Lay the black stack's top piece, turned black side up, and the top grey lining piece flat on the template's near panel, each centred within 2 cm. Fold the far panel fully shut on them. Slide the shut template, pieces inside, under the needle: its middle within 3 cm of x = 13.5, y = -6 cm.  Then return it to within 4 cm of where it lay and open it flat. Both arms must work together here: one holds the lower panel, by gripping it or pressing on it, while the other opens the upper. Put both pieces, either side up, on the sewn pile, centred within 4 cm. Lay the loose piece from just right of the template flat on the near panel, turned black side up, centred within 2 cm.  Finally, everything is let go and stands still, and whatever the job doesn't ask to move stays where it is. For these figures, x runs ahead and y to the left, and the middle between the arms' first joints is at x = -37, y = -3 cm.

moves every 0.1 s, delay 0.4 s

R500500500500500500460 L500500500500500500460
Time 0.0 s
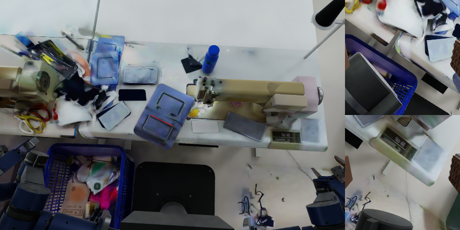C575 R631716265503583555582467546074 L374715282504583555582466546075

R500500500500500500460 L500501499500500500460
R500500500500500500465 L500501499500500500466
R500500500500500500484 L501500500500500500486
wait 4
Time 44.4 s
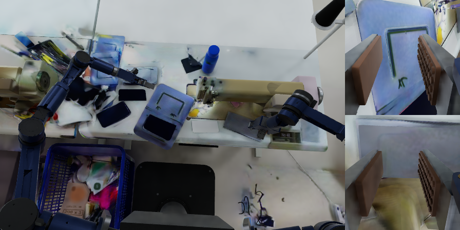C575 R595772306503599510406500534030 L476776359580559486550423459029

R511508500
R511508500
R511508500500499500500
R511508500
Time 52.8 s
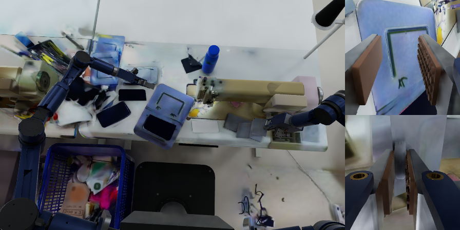C575 R602757305487599511407484534008 L476776359580559486550423459029

R495490499
R495490499501500503500
R493488499501500504500
R494487499501501504500
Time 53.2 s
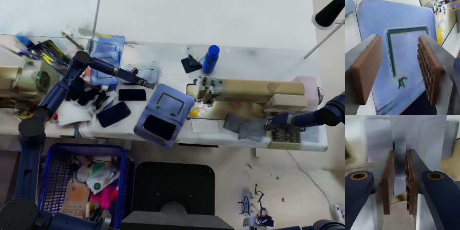C575 R600752304483598511408480534008 L476776359580559486550423459029

R495490499
R495490499500500503500
R493488499500500504500
R493488498501500503500
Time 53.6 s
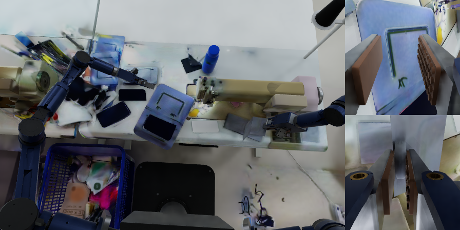C575 R597748304478597512409476534008 L476776359580559486550423459029

R494490499501500503500
R494490499500501503500
R494488499500501503500
R495490499501500503500
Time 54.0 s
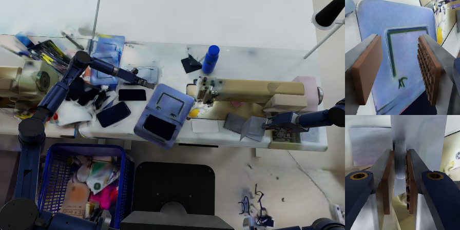C575 R594743303474596513411471534008 L476776359580559486550423459029

R498495500
hold
hold
hold
